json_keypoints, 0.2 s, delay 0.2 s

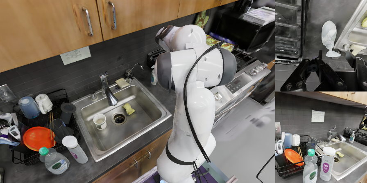R 554 -332 327, 46 12 -88, -25 97 0, 60. Camera -93 278 972, 58 -37 -72, -54 -84 0
{"arm": {"points": [499.7, -346.2, 433.2, 564.5, -370.7, 327.3, 544.3, -293.1, 327.3]}}

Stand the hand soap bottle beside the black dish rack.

{"arm": {"points": [527.1, -338.6, 391.6, 591.7, -363.6, 285.7, 571.8, -286.3, 285.4]}}
